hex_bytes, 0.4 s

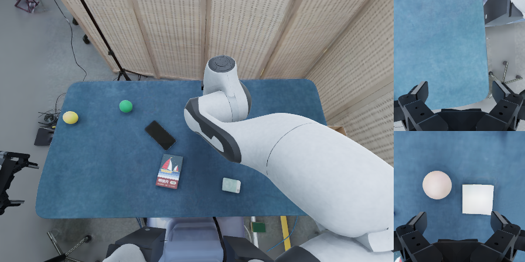R 68 685 328, 1 100 1, 100 -1 6, 85. L -467 508 40, 0 100 0, -11 0 -99, 85. Camera 833, 0 93 36, 100 0 0

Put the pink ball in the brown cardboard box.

86E6F98EE800800800000800800800800800800001
